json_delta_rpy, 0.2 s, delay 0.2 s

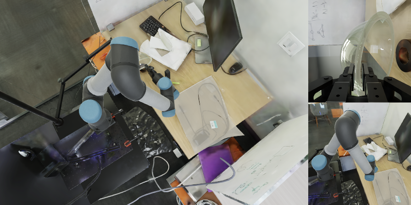R 451 103 120, -1 99 -17, -1 -17 -99, 10. Camera 104 -432 1309, 19 24 -95, 79 -61 0

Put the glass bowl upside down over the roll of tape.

{"arm": {"position": {"x": 0.4, "y": -5.2, "z": -8.5}, "grip": 0.01}}
